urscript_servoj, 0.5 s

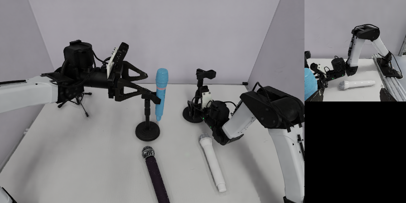R joints 23 133 57 69 7 1, 520 -202 79, 95 28 -13, -28 96 1, 69. L joints -33 93 72 13 59 5, 291 36 349, -4 -100 -8, -100 4 2, 76. Camera -182 8 680, 76 0 -65, 0 -100 1
servoj([0.3986, 2.3131, 0.9887, 1.1990, 0.1137, 0.0245]) # right
rq_move(71) # right
servoj([-0.5790, 1.6154, 1.2584, 0.2239, 1.0248, 0.0908]) # left
rq_move(51) # left

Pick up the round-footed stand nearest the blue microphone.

servoj([0.3992, 2.2988, 0.9859, 1.1964, 0.1141, 0.0212]) # right
rq_move(255) # right
servoj([-0.5790, 1.6154, 1.2584, 0.2239, 1.0257, 0.0908]) # left
rq_move(49) # left
